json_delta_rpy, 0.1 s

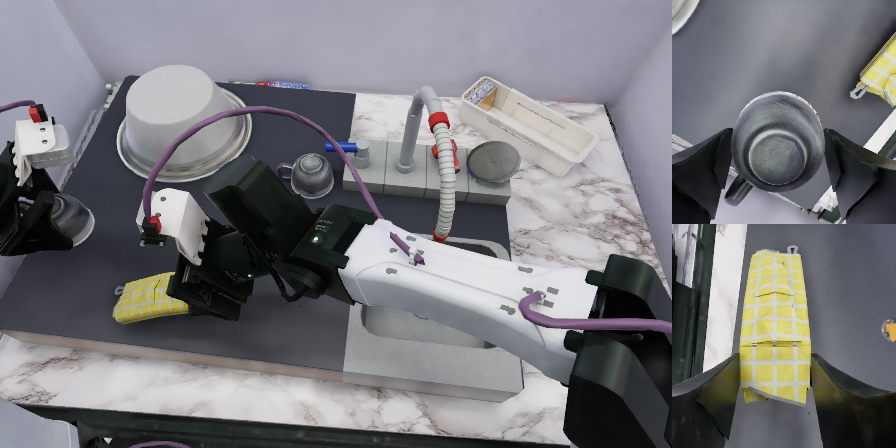R 225 185 175, 0 85 -53, 100 -1 -1, 58. L 315 389 196, 28 -52 -81, -88 -47 0, 73. Camera 3 1 695, 52 1 -85, 1 -100 0

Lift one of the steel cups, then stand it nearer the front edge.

{"right": {"grip": 0.19}, "left": {"rotation": {"roll": -0.1, "pitch": 0.1, "yaw": 0.0}, "grip": 0.37}}
